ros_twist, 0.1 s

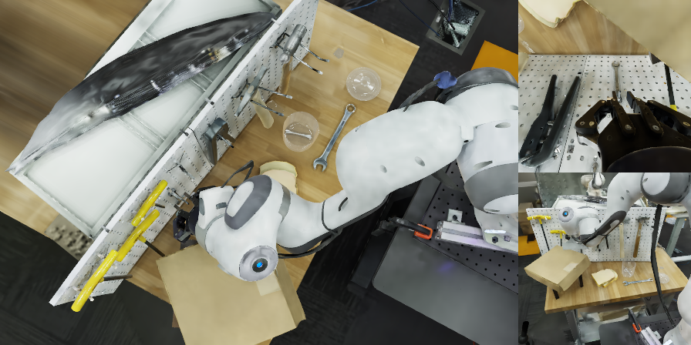R 662 355 213, 59 -10 -80, 16 99 -1, 29. Camera 461 383 1410, 7 -14 -99, -88 -48 0

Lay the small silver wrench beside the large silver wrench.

twist: {linear: {x: -0.003, y: 0.000, z: 0.008}, angular: {x: 0.00, y: 0.00, z: 0.00}}
gripper: {position: 0.029}
